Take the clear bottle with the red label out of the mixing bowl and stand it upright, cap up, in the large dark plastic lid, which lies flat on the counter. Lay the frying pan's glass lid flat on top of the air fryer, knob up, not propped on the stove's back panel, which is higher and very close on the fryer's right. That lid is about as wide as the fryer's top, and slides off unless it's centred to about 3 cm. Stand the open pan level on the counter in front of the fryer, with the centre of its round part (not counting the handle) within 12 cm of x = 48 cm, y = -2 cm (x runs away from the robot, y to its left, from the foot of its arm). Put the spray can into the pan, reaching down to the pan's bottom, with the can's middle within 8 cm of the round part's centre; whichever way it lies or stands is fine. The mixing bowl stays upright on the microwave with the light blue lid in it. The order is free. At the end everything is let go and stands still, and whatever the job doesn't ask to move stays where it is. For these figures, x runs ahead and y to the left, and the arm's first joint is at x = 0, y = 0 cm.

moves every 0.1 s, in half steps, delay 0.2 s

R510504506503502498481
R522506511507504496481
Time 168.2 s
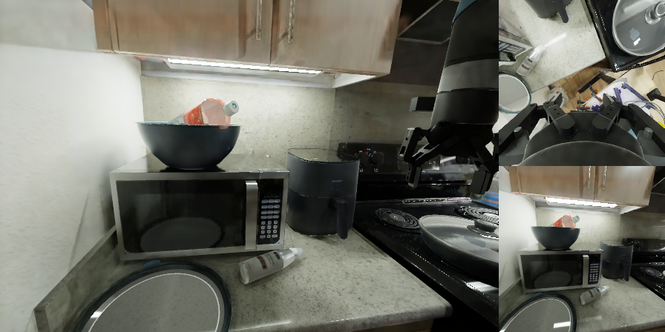C513 R589526330499600500596501472085

R553516526515510490481
R583524539524516485490
R622536556533522477495
R653544571542528472500
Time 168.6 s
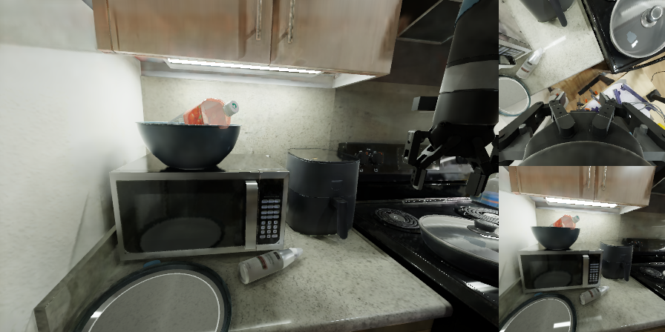C513 R594527333502600506595500469066

R676550579549532468500
R691554584554536465500
R699556586557538462500
R701556586557538462500
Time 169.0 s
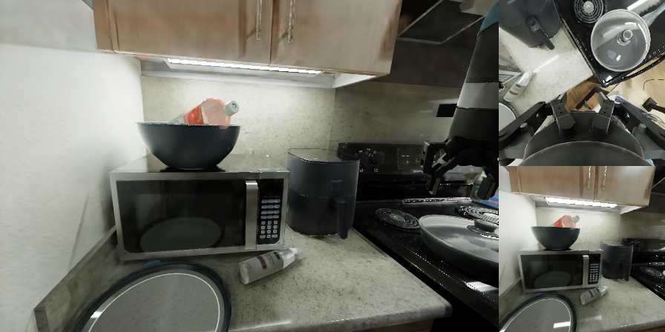C513 R614532343516596524590496456066

R702556585557538462500
R702558585557538462500
R689566581555536463500
R673576578553536464500
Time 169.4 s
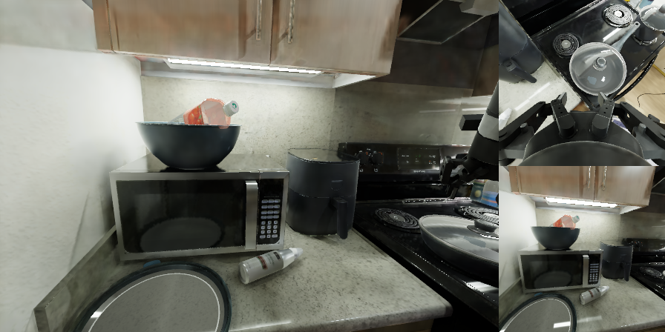C513 R638538355536583543581495442066

R642582566547532469500
R613584556540528473500
R579572539531522481500
R554560527522516486500
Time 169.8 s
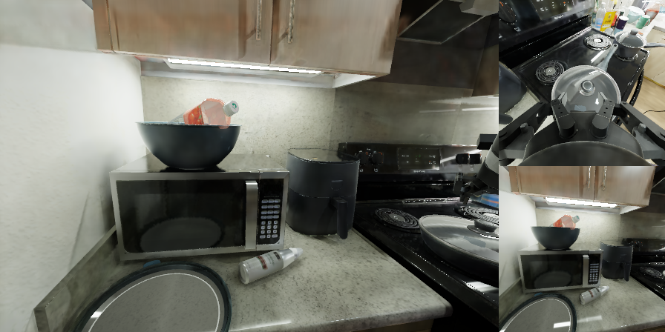C513 R657547365553567553572498430066

R531544515513510490500
R517530506506506494500
R509520500
R503514498
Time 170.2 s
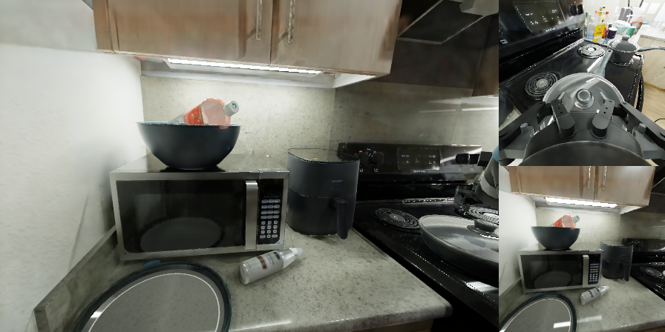C513 R662552368559560555568500427066

R500510496
R500508496
R498506497
R498504497
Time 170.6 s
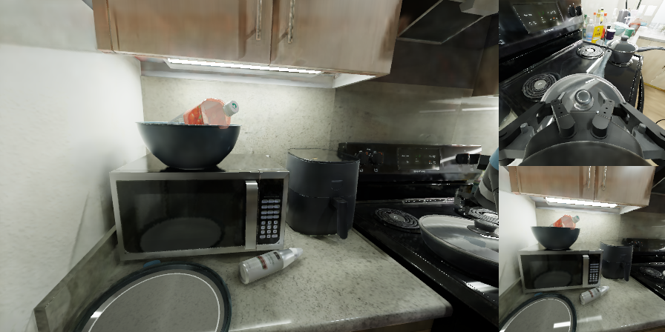C513 R662553368559560554568500426066

hold
hold
hold
hold
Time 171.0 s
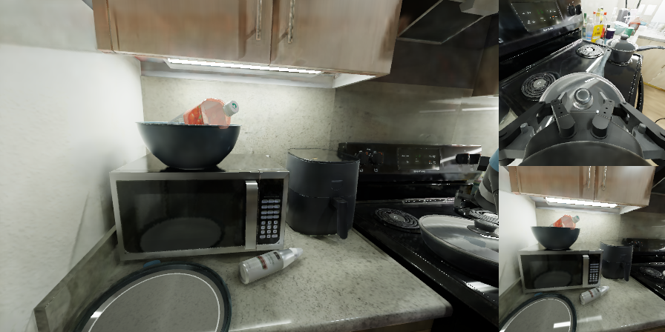C513 R662553367559560554568500426066

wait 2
R504498503501496502500
R507500505501494502500
R511504508501490502500
R516506507501488502500
R517512511502488499500
R517516511500492500500
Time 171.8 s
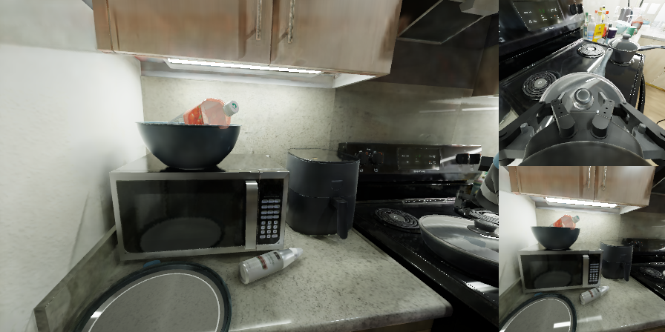C513 R663553368557560556570500428066

R517522514
R517524514
R518526515
R518524515
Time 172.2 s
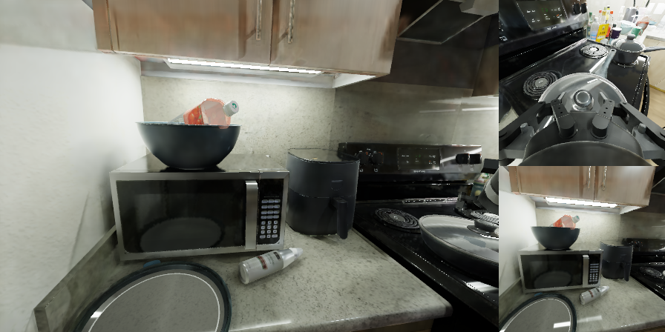C513 R664555369555560558572500431066

R518522515
R516520516
R514516513
R510510510
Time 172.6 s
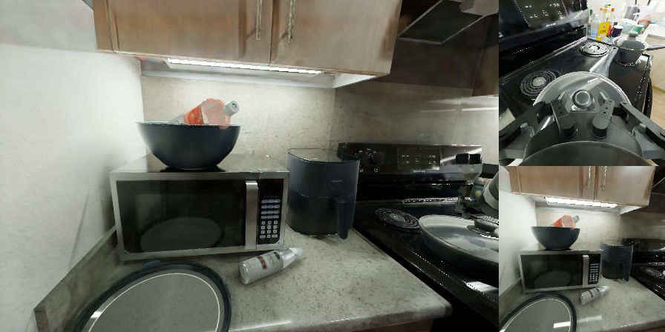C513 R666558371555561557572500431066

R508506507502500499460
R505502504502500499460
R505500504502500499460
R504500503
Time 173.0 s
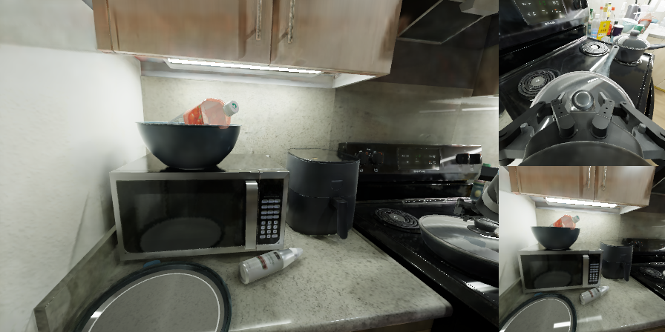C513 R667560372555560558572500431058

R504500503500500500460
R503500501500500500460
R503500501500500500460
R503500501500500500460
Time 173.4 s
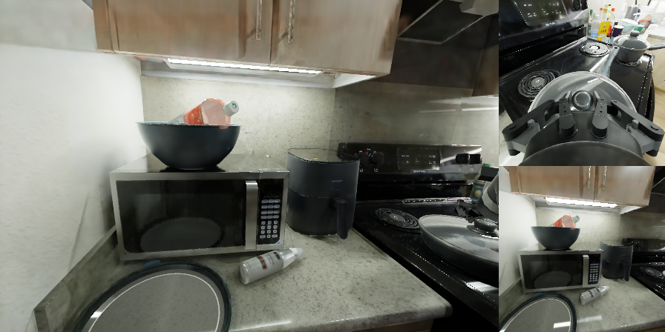C513 R667560372555560558572500431043

R503488501
R500476500
R498438501
R497404502
R478362505502496499490
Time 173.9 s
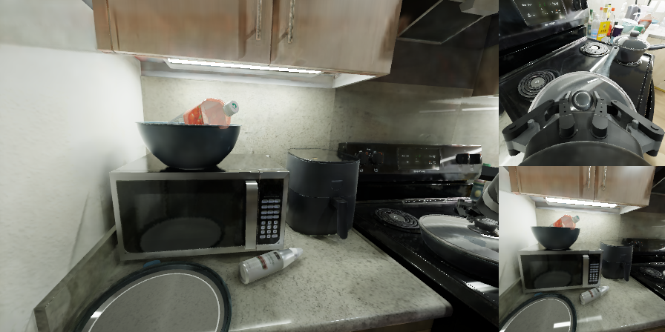C513 R667558372555561558572500431043

R462330510502492499490
R426318516502486499490
R397314520502480499490
R363332525503474498490
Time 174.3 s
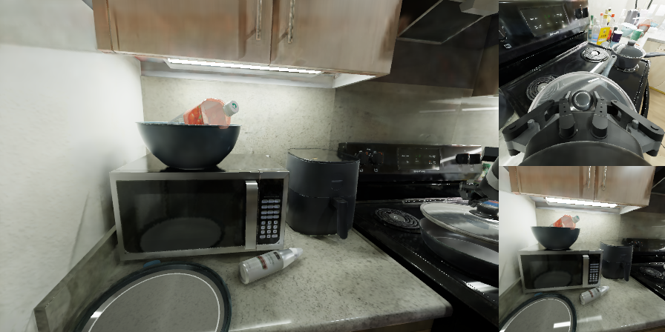C513 R663540373553561559574500433043

R337352531503468498490
R316374536503464498490
R303390541503462498490
R295400543504460500490
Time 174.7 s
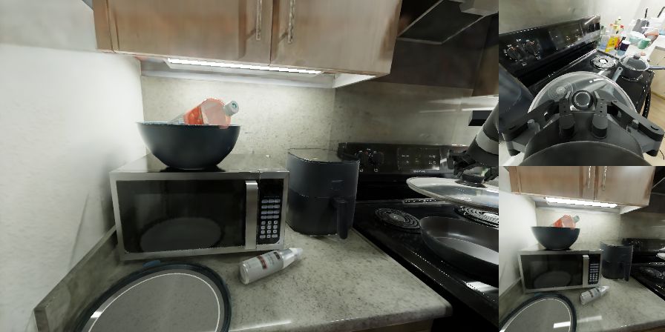C513 R648524377547560565581500441043

R292408545504460500490
R294414557504458500490
R296420569504458500490
R306432596503456498490
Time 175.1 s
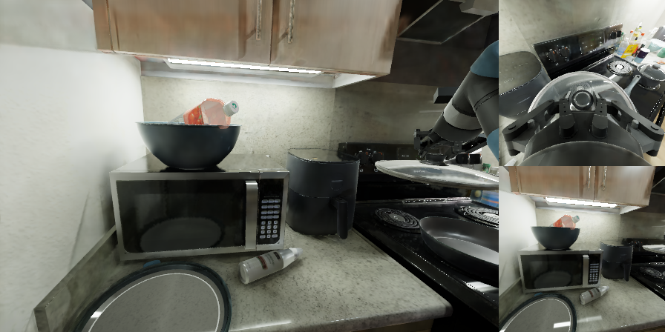C513 R624513383535560572590501456043

R315442616503454498490
R337456643503454498490
R353468664503452498490
R380482683504454500490
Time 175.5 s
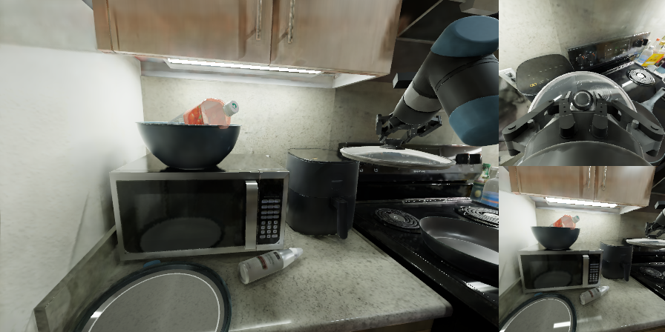C513 R602506395522559578596500473043

R398494696504454500490
R416502704504456500490
R427508707504458500490
R439510696504462500490
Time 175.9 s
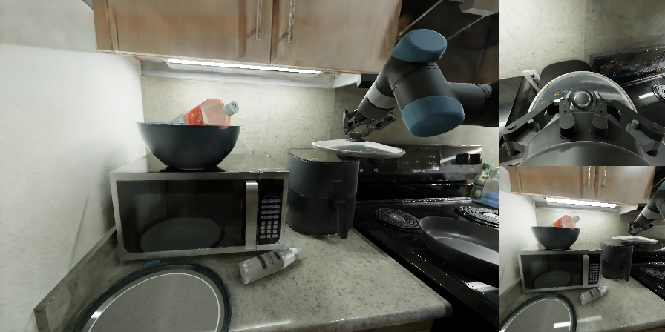C513 R587505420504558581600500494043

R448510682503466498490
R458510651502472499490
R466510624502478499490
R474516594502482499490
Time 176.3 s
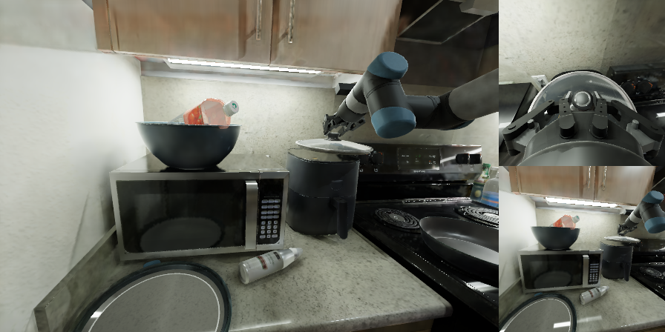C513 R581506440494557582600500508043

R481520572503488501490
R486528553503490501490
R488534541503494501490
R491532530
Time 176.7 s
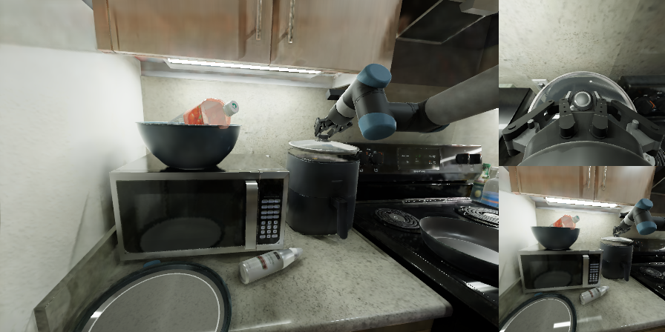C513 R577510452488557581599500515043

R494530522
R496520514
R498510508
R497502504
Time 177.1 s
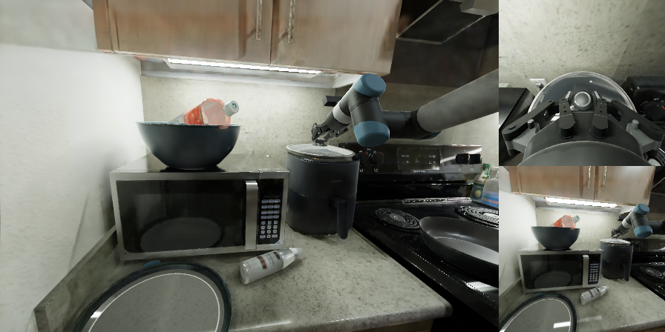C513 R577514455487557581599500516043

hold
R498498501500500500523
R497498499500500500523
R497498499500500500523
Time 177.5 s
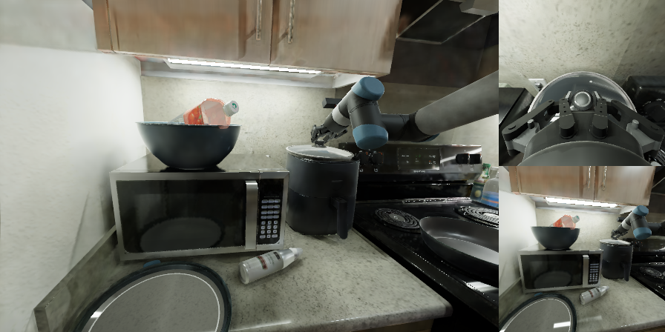C513 R577515455487557581599500516043

R497498499500500500523
R499498498500500500518
hold
hold
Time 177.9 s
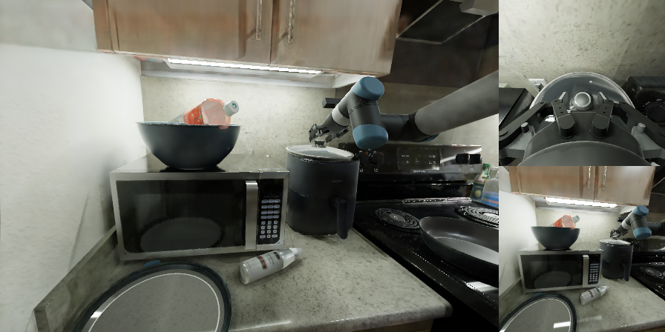C513 R577514456487556581599500516066

hold
R502494487
R504488477
R506476442
R510466410497500499500
R503470366490502499500
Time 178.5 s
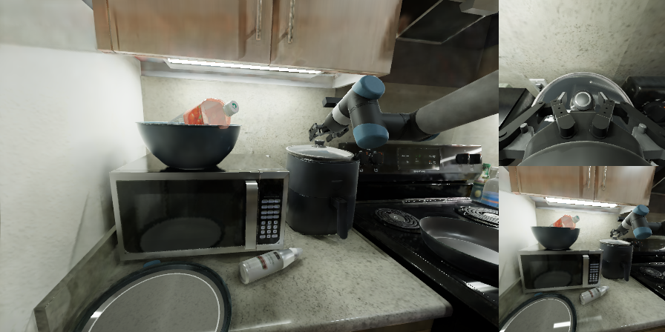C513 R577513453487556582599500516066

R499478329483504498500
R491490302476506497500
R481500284470506496500
R473512277470510499500
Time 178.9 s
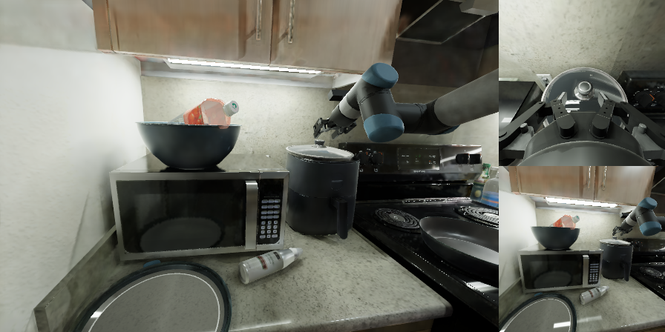C513 R577509438488560579599500515066

R466522274466512501500
R453544279465518508500
R443562285465524515500
R429588302463534525500
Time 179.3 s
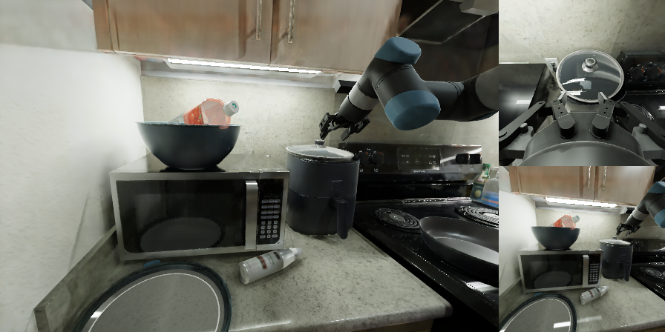C513 R573510411491570571599502511066

R419608316463542532500
R405630337463550541500
R397646356463556548500
R390658371465562552500
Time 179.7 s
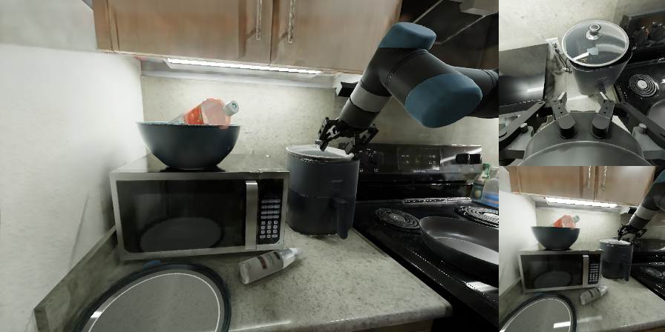C513 R562522386492580560598516492066

R387666382464566554500
R383670389465568556500
R384674393465568556500
R384672402465566556500
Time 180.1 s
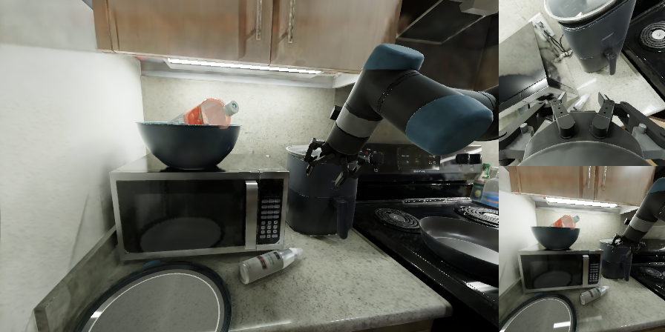C513 R549541371488585550587534464066

R388670409467564555500
R402660442469560551500
R417650473472556548500
R434634505476544539500
